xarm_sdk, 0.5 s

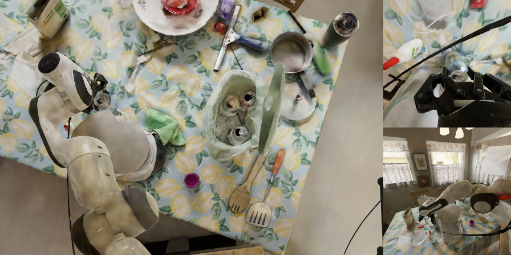R 702 208 99, -13 -21 -97, 83 -56 1, 66. Camera 367 -67 1544, 14 -2 -99, -10 -99 1
arm.set_servo_cartesian([702.1, 207.8, 99.1, 179.3, 14.5, 55.6])
arm.set_gripper_position(640)

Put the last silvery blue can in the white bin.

arm.set_servo_cartesian([706.6, 167.6, 167.3, 180.2, 15.0, 55.8])
arm.set_gripper_position(628)
